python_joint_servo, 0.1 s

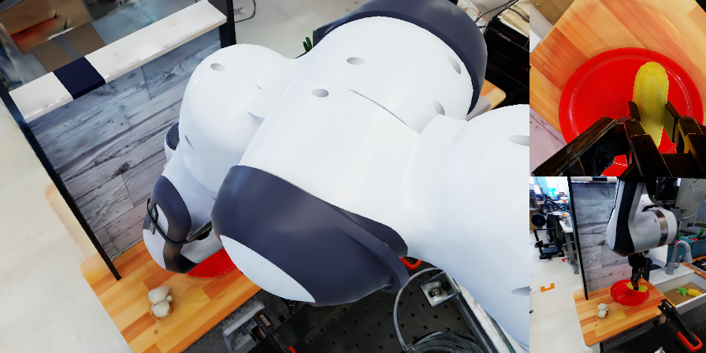R joints 27 51 -15 -114 22 163 -51, 561 79 186, 2 -7 -100, -74 67 -7, 28. Camera 154 282 1038, 45 -34 -83, -61 -80 0
arm.servo_j([0.475, 0.896, -0.262, -1.986, 0.379, 2.848, -0.887])
arm.gripper.move(0.028)

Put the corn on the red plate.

arm.servo_j([0.486, 0.972, -0.248, -1.911, 0.379, 2.848, -0.868])
arm.gripper.move(0.000)
